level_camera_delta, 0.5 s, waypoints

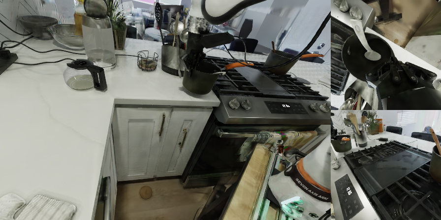R 153 265 605, 9 100 4, -79 10 -60, 4. Camera 380, 10 63 77, 99 -16 0

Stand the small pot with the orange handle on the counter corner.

R500528504503498500529
